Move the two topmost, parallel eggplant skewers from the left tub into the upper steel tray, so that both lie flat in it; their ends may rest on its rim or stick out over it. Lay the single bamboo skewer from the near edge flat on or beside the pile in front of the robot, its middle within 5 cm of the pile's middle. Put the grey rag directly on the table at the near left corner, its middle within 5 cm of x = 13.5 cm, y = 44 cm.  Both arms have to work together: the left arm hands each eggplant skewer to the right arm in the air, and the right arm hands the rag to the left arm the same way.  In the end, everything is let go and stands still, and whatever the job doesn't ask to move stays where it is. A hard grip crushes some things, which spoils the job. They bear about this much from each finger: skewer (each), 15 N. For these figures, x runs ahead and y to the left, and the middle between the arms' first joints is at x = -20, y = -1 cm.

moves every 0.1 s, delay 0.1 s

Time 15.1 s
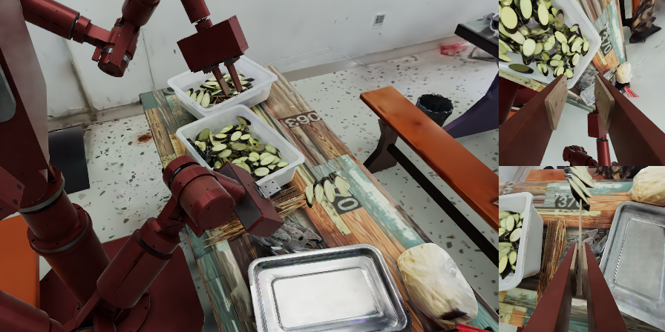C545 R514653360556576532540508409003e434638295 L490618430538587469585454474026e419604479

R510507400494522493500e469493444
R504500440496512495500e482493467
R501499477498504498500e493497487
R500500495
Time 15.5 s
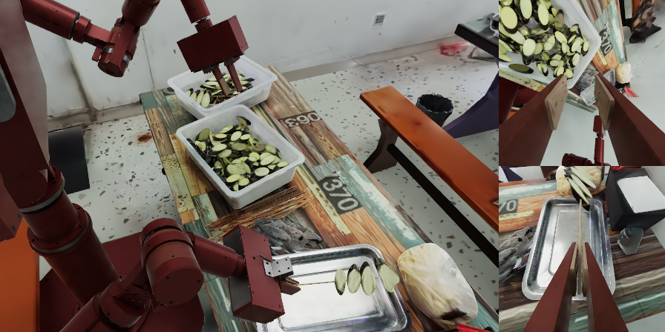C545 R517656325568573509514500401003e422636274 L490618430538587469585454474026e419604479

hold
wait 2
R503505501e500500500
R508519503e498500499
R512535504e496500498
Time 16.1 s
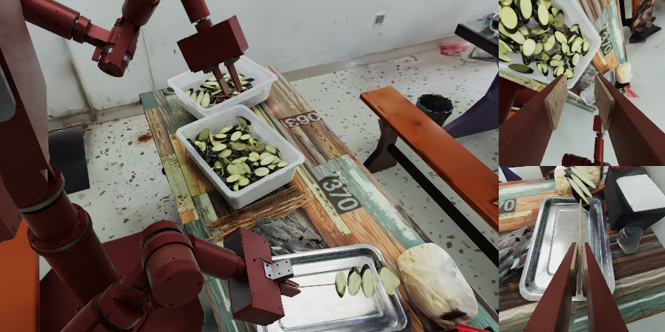C545 R518658325568572509514500401003e422636274 L490618430538587469585454474026e419604479

R513543505500499500500e495500498
R509541504e496500498
R505528502e497500499
R502512501e499500499
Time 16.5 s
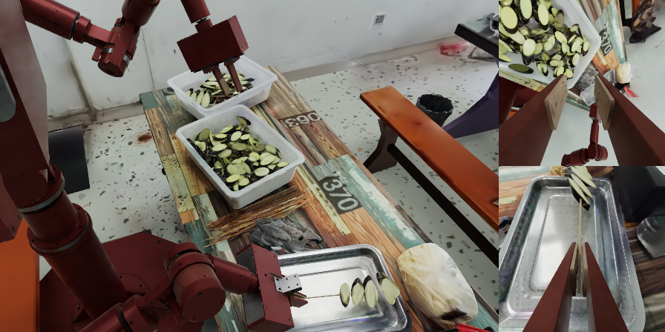C545 R523674327568572510514500401003e421636273 L490618430538587469585454474026e419604479

R500502500
hold
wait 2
R499506500
R498512500
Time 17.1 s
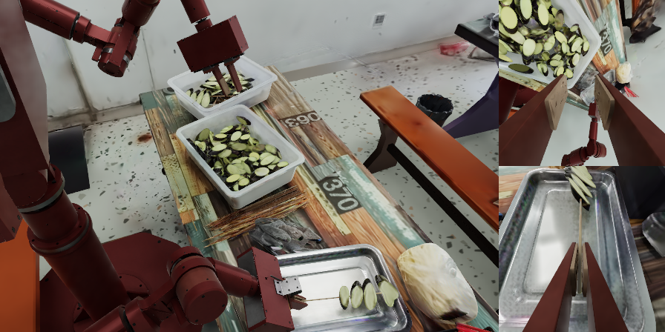C545 R523676327568572510514500401003e420636273 L490618430538587469585454474026e419604479

R498515499500499501500
R499509500
R499503500500500500524
R500500500500500500524
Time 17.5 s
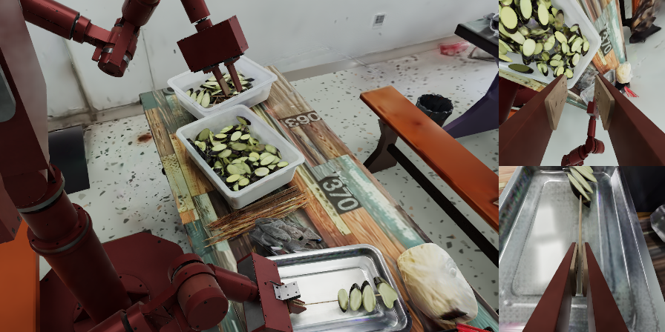C545 R523680327568572510515500401012e420636272 L490618430538587469585454474026e419604479

R500500500500500500506
hold
hold
hold
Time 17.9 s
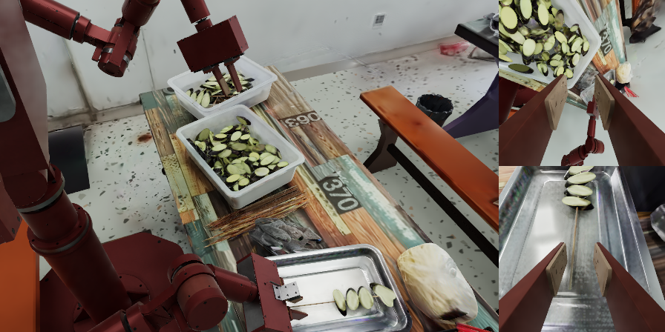C545 R523680327568572510515500401027e420636272 L490618430538587469585454474026e419604479

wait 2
R498481500
R496461499
R497454499
R497455499
R498474500
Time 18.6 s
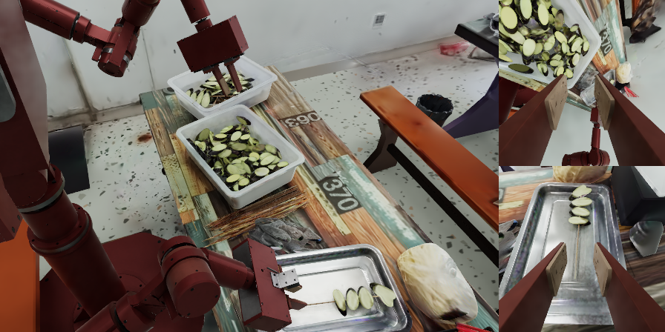C545 R521665327568573510515500401027e422636273 L490618430538587469585454474026e419604479

R500493500
hold
hold
L499507511500500501500e497503506
L495523540501499504500e487512522
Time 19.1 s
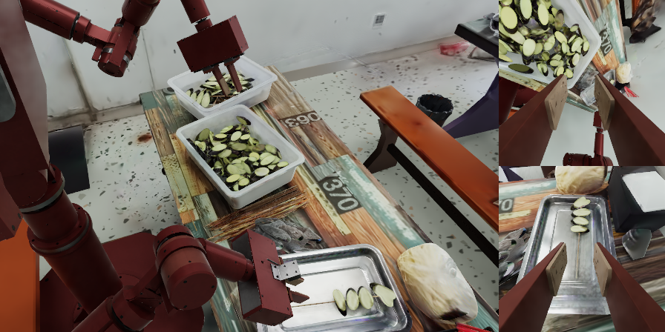C545 R521660327569572511515501401027e424636273 L490619430538587469585454474026e417605481

L486543577501497508500e474521541
L473557605502496510500e460526555
L458561619503496511500e448525560
L445555619503496510500e441520559
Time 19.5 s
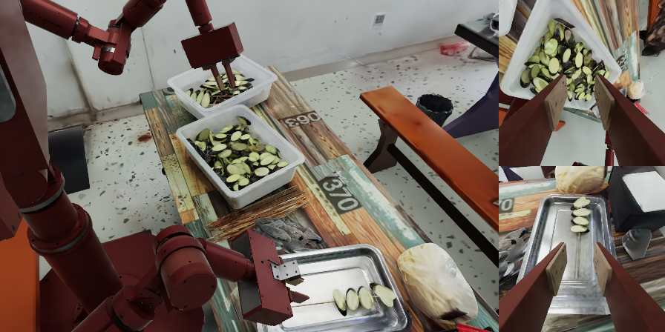C545 R521660327569572511515501401027e424636273 L483637465529592472590464475026e406612497

L440544607503496509500e441513552
L446530584503497507500e450506539
L464516550502499504500e468502523
L486506519e487501508
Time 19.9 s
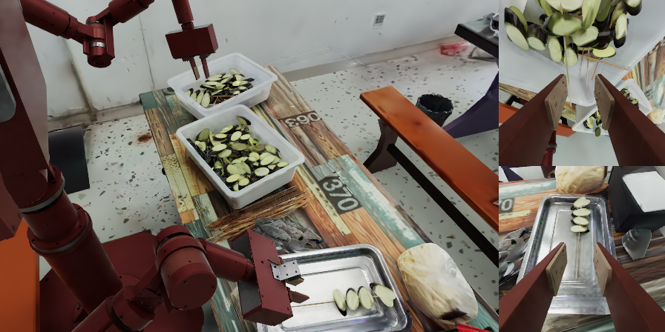C545 R521660327569572511515501401027e424636273 L462653505520595478594475478026e386618516

L498501503
hold
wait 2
R499500511501497501500e503501505
R495499543502491504500e513505523
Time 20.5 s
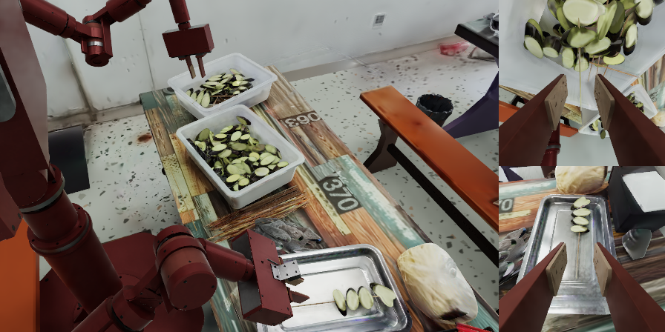C545 R521660327568572511516501401027e425636276 L459654507519596478594476477026e383618518

R489493582504482506500e525507546
R480480616505473507500e535504564
R468465634505465505500e542497576
R456449636503460501500e542487580
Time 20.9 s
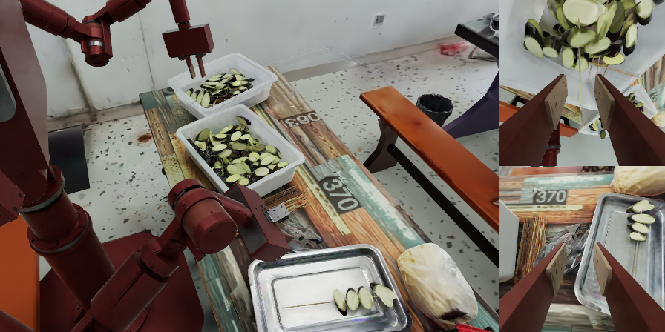C545 R515656364554577534546507411027e436637294 L459654507519596478594476477026e383618518

R446441623500459497500e539478578
R443442600499461494500e532473569
R450453570498469494500e522475552
R468471539498481495500e513483532
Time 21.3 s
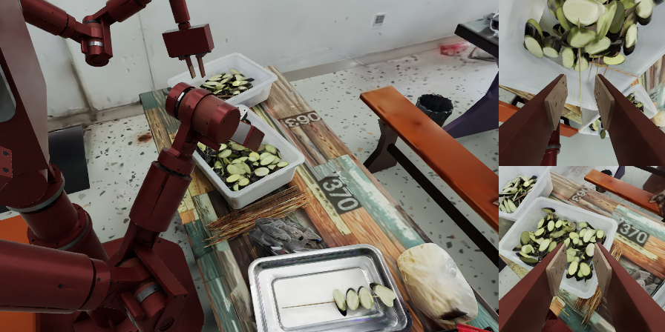C545 R493633411530575558587504451027e450630322 L459654507519596478594476477026e383618518

R487488515499493498500e505493512
R497498503
hold
hold
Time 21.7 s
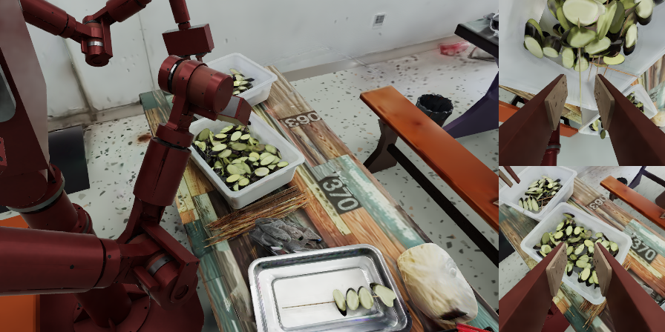C545 R487628418525575561592501461027e453626329 L459654507519596478594476477026e383618518

hold
L503514498e497504496
L509543494e493510489
L508549493e492511487
L502526496e495506493
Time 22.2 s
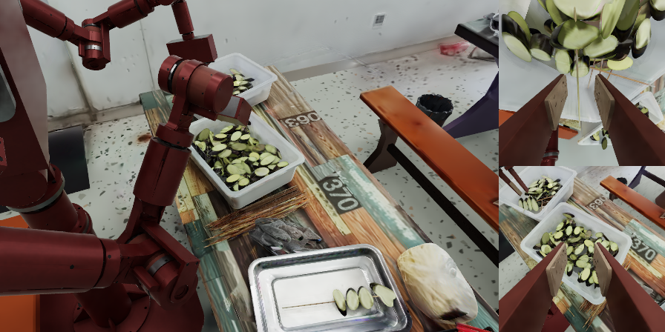C545 R487628418525575561592501461027e453626329 L461664506519596478594476477026e382620516

L500505499
hold
hold
hold
L500500500500500500478
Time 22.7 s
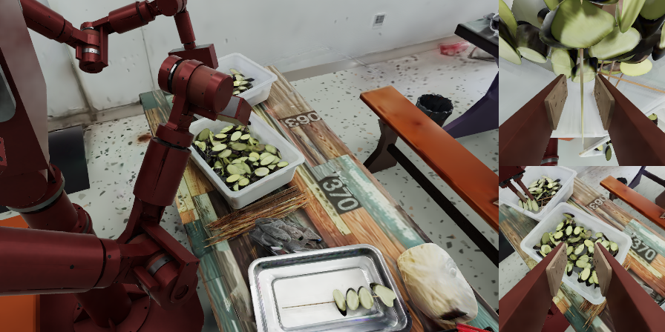C545 R487628418525575561592501461027e453626329 L462669505518596477595477477026e381621514

L500500500500500500478
hold
hold
hold
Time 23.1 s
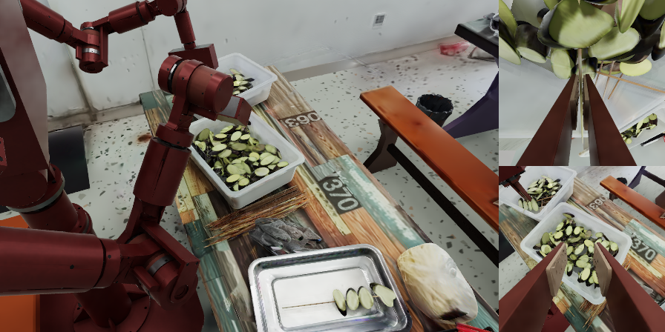C545 R487628418525575561592501461027e453626329 L462669505518596477595477477003e381621514

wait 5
L500478499
L501456498
L503449491
L503451484
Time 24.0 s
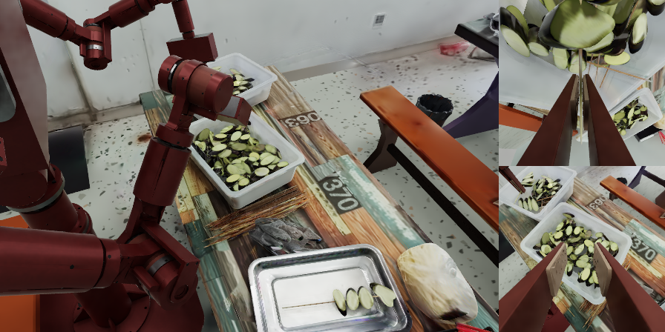C545 R487628418525575561592501461027e453626329 L462657504518596478595477477002e385618515

L503452480
L503452479
L502472488
L501492497
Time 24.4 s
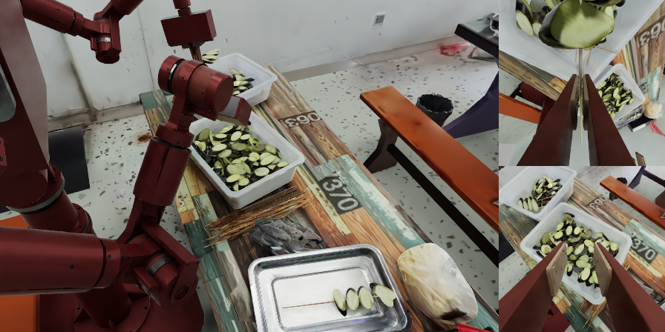C545 R487628418525575561592501461027e453626329 L463638496519596478594476477002e394614514

hold
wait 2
L510503487499500499500e505501493
L534508452497501496500e517503476
L556512409495502492500e530503454
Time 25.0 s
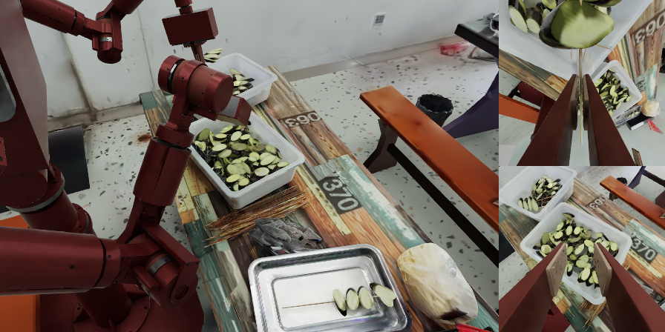C545 R487628418525575561592501461027e453626329 L467638491520595477594474478002e397613511

L564509378494504489500e535501439
L557501367494506488500e533496434
L542494381495505489500e525494441
L523492421497504492500e514495461
